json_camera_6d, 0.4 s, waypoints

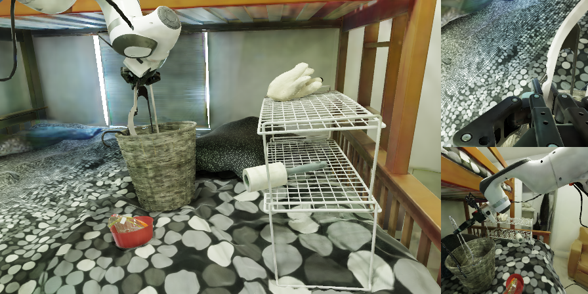R -294 -211 1054, -48 34 81, 86 2 50, 11. Camera 506, -2 -95 -30
{"arm": {"position": [-0.294, -0.211, 1.054], "rotation": [-0.151, -0.940, 0.306, 0.865, 0.024, 0.502], "gripper": 0.011}}

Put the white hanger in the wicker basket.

{"arm": {"position": [-0.284, -0.196, 1.110], "rotation": [-0.038, -0.906, 0.422, 0.893, 0.159, 0.421], "gripper": 0.000}}
